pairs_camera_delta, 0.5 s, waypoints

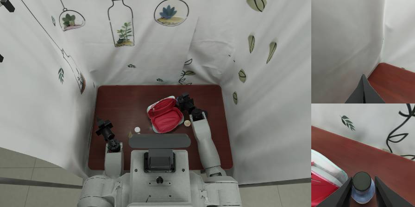R 176 -35 1403, -40 -53 75, 89 -41 19, 36. L -351 88 1203, -57 -71 40, 82 -51 27, 0. Camera 1346, -1 -41 -91

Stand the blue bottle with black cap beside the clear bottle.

R: position x=-1 y=-3 z=-14 rotation rx=-0.1 ry=+0.0 rz=+0.0 grip=-22 | L: position x=+0 y=+0 z=+0
